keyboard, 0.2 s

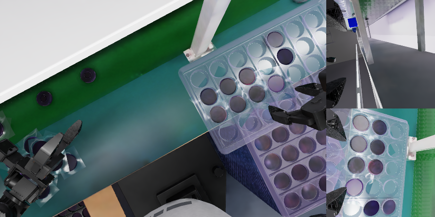R 348 642 77, -23 91 34, 83 0 56, 92. L -229 541 -3, 64 -29 71, -7 -94 -32, 92. Camera 794, -1 100 7, 100 1 0

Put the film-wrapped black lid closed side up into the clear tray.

R> a19 r11 s16 e4
